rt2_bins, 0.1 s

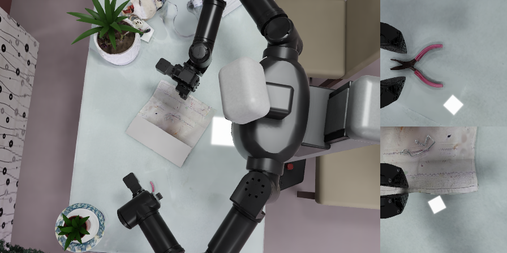R 278 -121 80, 0 0 -100, -39 -92 0, 9. L 344 350 28, 0 -1 -100, -71 -70 0, 41. Camera 201 245 1535, 3 -16 -99, -98 -17 0

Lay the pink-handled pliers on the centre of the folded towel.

0 132 138 137 128 128 128 255 127 128 126 128 128 128 145
